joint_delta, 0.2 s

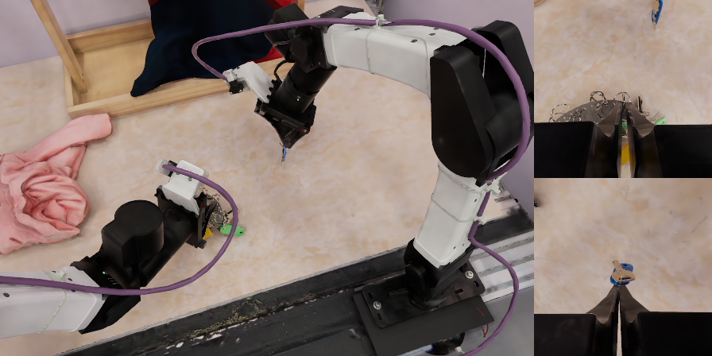R joints 17 100 75 -52 -20 -39, 318 -167 93, 9 40 -91, 86 -49 -12, 2. L joints -56 88 22 50 -9 -3, 237 0 87, 66 -70 -28, -73 -69 0, 6. Camera -118 3 724, 50 -15 -85, -30 -95 -1

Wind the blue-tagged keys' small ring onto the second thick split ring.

R483529500476337502498 L502495502486507503494
